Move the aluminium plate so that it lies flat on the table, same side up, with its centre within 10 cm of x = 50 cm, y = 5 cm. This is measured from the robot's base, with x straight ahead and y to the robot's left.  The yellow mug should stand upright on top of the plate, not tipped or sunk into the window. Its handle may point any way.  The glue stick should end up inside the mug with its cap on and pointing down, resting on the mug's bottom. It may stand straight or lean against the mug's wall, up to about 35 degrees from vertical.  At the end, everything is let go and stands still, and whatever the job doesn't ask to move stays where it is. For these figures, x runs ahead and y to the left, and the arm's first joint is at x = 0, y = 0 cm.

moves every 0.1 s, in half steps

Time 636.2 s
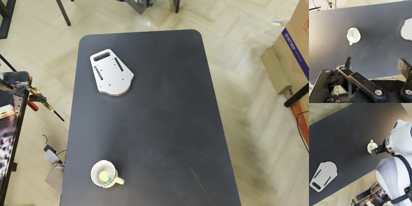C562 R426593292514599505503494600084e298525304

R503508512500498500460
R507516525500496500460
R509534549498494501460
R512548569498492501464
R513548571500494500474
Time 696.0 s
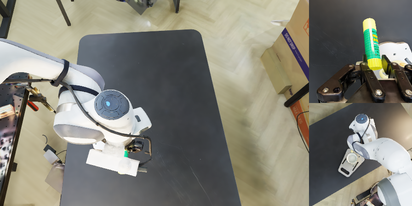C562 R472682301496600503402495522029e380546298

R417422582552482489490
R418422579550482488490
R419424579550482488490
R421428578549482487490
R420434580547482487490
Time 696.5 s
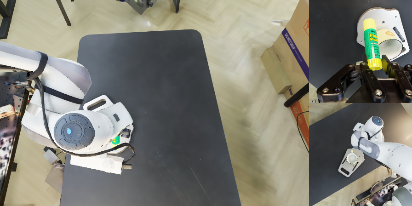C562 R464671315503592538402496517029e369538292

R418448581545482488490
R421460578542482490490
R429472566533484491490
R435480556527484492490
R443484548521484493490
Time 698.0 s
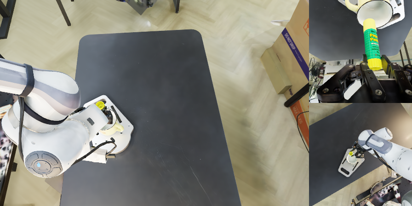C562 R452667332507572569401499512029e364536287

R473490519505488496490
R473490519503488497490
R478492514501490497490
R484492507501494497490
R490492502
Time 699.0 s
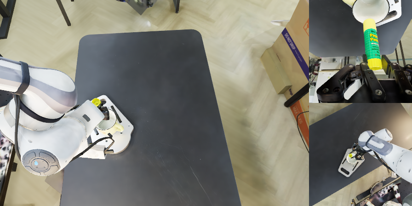C562 R448666334505570571400501506029e363535288

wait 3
R505512502
R509524500
R511548499
R513572500
R514598498
R516608497
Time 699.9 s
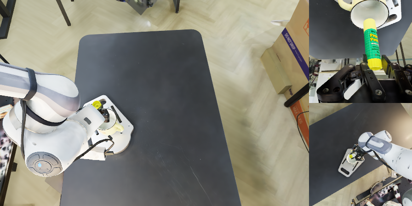C562 R447672334505570571400500507029e366538285

R518598496
R520588495
R522576494
R521566493
R519560494
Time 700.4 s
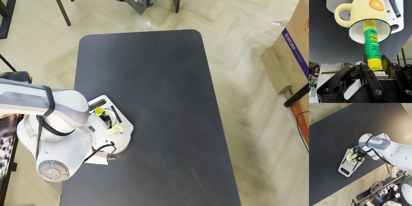C562 R447684334505569572400500507029e373545280

R517548494
R515544495
R514542496
R513542494
R511544495
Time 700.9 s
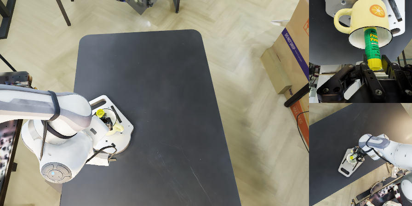C562 R447687334505569572400500508029e375548279

R510542493
R510540493
R511536495
R513532494
R514528496
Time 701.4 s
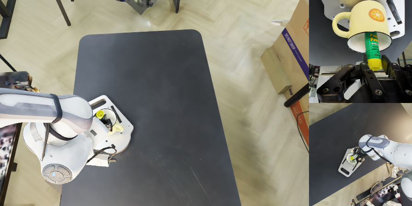C562 R447690334505569572400500507029e376549278

R513526494
R513526494
R513526494
R510524498
R506518499
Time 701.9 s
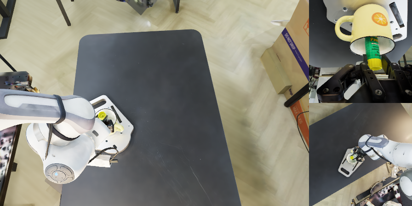C562 R448692333506570571400500507029e378551278

R504510498
R501502497
R500498496
R498496496
R497496497
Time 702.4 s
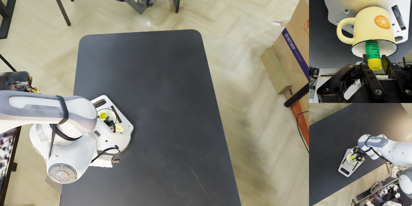C562 R449693333505570571400501506029e379552278

R496496500
R496496500
R496496500
R496496500
R496496500
R496496500
R496496500
R496496500
R496496500
R496496500
R496496500
R496496500
R497496499
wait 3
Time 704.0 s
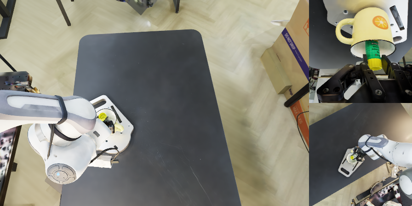C562 R448693333505571571400500507029e378551278

hold
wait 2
R501500502500500500540
R501500502500500500540
R501500502500500500540
R501500502500500500533
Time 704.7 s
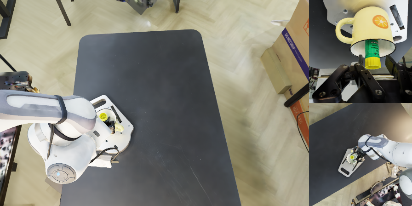C562 R448693333505570571400500507049e378551278

R501500502500500500525
R500500500500500500517
R500502500500500500508
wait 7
R498494495
R495486489
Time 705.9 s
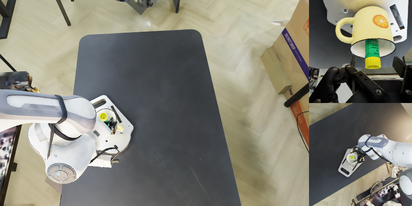C562 R448693333505570571400500507070e378551278

R490470478
R486454469
R485432456494500501500
R485416448489500501500
R485400443481500502500
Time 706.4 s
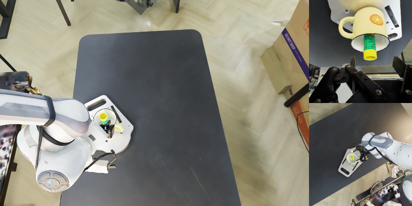C562 R448684326505571570400500507070e372545279

R486392440474498501500
R487396442468498502500
R488402446466500502500
R494422459470500503500
R499442470477500502500
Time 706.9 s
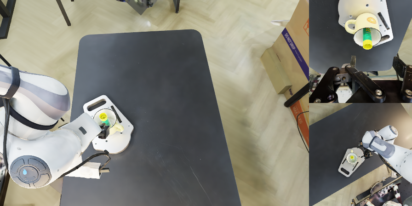C562 R447667316504582557400500506070e360533289

R500466485485500500500
R499484494492500502500
R499496498
hold
hold
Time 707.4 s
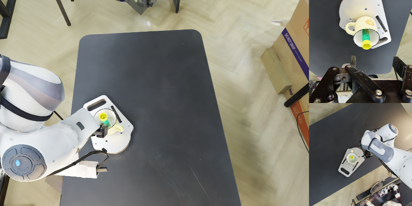C562 R447664314503585552400500506070e357530293

hold
R503498503
R505496502
R504496500
R506494499
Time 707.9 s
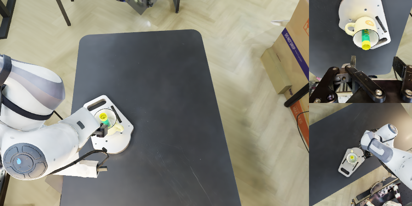C562 R447665315503585552400500506070e357530293

R504496500
R504496500
hold
hold
hold
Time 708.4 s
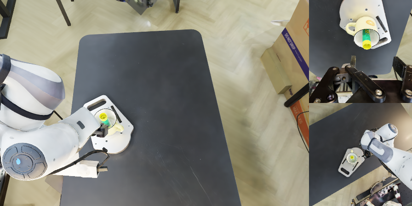C562 R447664314503585552400500506070e357530293

hold
hold
hold
hold
hold
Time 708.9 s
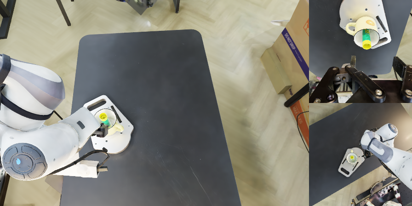C562 R447664315503585552400500506070e357530293

hold
hold
hold
hold
hold
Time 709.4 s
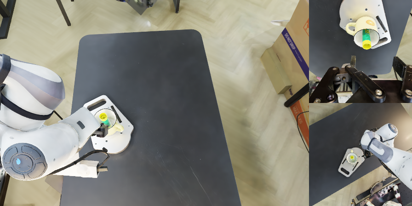C562 R447664315503585552400500506070e357530293

done
